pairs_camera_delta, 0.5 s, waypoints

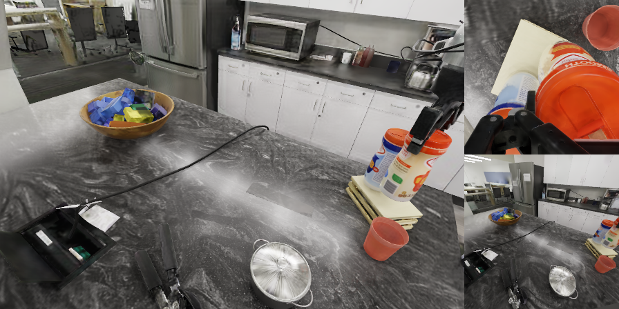R 413 -18 523, -5 82 57, -84 27 -46, 76. Camera 526, 6 -81 -59

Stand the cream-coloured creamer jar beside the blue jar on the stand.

position x=+33 y=+37 z=+36 rotation rx=+1.0 ry=+0.9 rz=+1.4 grip=-16
